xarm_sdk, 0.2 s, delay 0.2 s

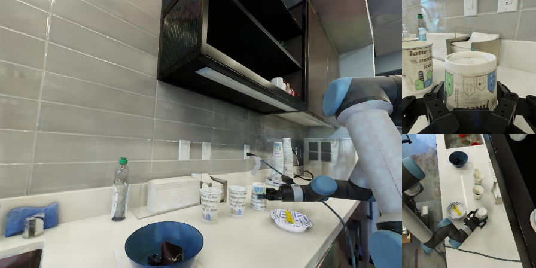R 620 -133 64, 70 70 -12, 71 -71 0, 71. Camera 104 584 288, 82 -56 8, -57 -82 5
arm.set_servo_cartesian([620.4, -132.8, 63.9, 178.5, -83.0, 46.7])
arm.set_gripper_position(713)

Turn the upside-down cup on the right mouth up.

arm.set_servo_cartesian([619.8, -133.3, 58.6, 179.3, -83.0, 45.8])
arm.set_gripper_position(710)
